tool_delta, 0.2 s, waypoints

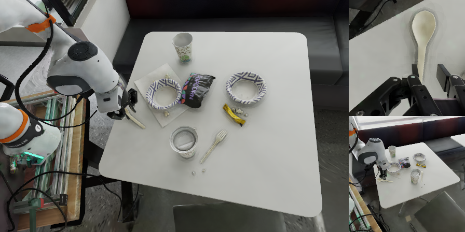R -296 678 380, -2 100 0, 63 1 78, 32. Camera 733, -15 88 46, 99 17 0

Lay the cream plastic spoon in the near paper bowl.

R510495513500499502499
